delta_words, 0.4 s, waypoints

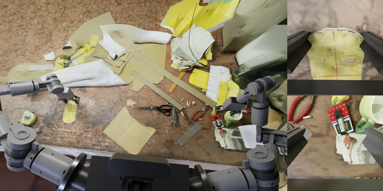R 517 1089 390, 1 100 0, 100 -1 -10, 74. L -493 1252 527, 0 100 0, 100 0 -7, 68. Camera 1257, 2 91 42, 100 -2 0

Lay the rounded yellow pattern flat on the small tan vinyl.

R right 0 tipaway 0 L left 1 up 9 near 1 tipaway 0 close 4
